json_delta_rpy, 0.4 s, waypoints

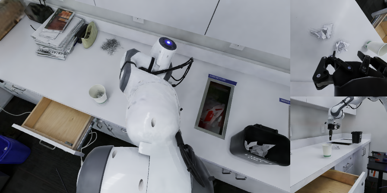R 611 187 110, -8 26 -96, -49 83 26, 88. Camera 220 33 867, 41 15 -90, 33 -95 -1

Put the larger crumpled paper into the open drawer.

{"arm": {"position": {"x": 9.4, "y": -5.8, "z": -9.2}, "rotation": {"roll": -0.6, "pitch": 3.4, "yaw": -26.7}}}
